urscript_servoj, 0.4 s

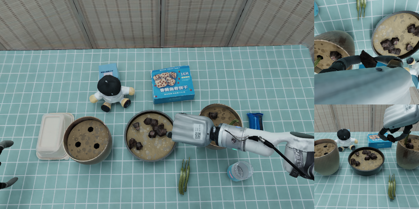R joints 63 -58 5 -86 -125 43 15, 411 -109 173, 22 -4 -97, 11 99 -2, 22, tips 1 105 118, -9 128 143, -13 84 77, -31 89 70, -47 89 61. L joints -7 -65 -4 -90 87 83 7, 334 414 173, 46 -36 -81, 88 4 48, 96, tips -1 70 144, 10 156 152, 17 85 87, 30 82 75, 47 84 65. Camera 220 -23 861, 39 0 -92, -3 -100 -1
servoj([1.1053, -1.0190, 0.0874, -1.5031, -2.1762, 0.7466, 0.2540]) # right
rq_move(199) # right
set_thumb([0.001, 0.105, 0.118]) # right
set_index([-0.009, 0.128, 0.143]) # right
set_middle([-0.013, 0.084, 0.077]) # right
set_ring([-0.031, 0.089, 0.070]) # right
set_little([-0.047, 0.089, 0.061]) # right
servoj([-0.1140, -1.1381, -0.0656, -1.5752, 1.5216, 1.4418, 0.1199]) # left
rq_move(0) # left
set_thumb([-0.001, 0.070, 0.144]) # left
set_index([0.010, 0.156, 0.152]) # left
set_middle([0.017, 0.085, 0.087]) # left
set_ring([0.030, 0.082, 0.075]) # left
set_little([0.047, 0.084, 0.065]) # left

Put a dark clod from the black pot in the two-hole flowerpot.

servoj([1.0986, -0.9027, 0.0665, -1.5545, -2.1904, 0.7827, 0.3025]) # right
rq_move(255) # right
set_thumb([0.001, 0.105, 0.119]) # right
rq_move(2) # left
